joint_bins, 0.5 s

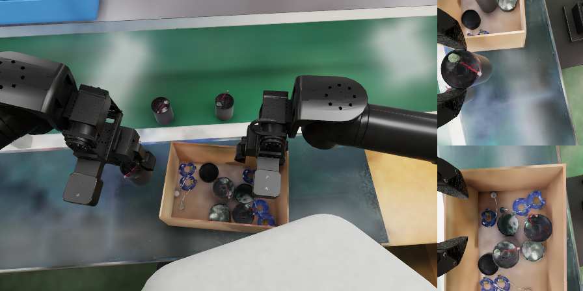R joints -78 -40 89 -111 18 -8 85, 380 -85 162, 2 -1 -100, 18 98 0, 58. L joints -91 58 -95 -105 -15 -54 -77, 375 213 207, 0 0 -100, 24 97 0, 59. Camera 148 28 861, 38 -2 -93, -7 -100 0

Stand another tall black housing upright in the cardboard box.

119 127 123 134 102 137 134 158 120 119 128 125 146 140 115 142
